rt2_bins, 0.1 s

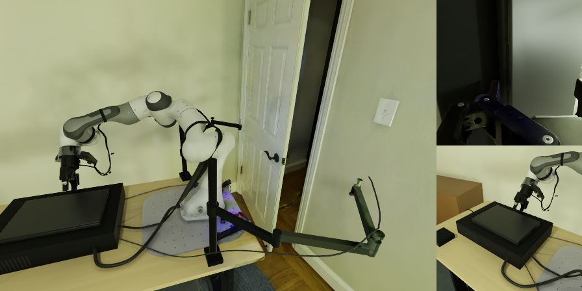R 131 632 124, -71 -1 -70, -70 0 71, 83. Camera -830 206 740, 87 -26 -43, -28 -96 0

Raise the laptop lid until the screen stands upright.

0 124 128 128 128 128 128 0
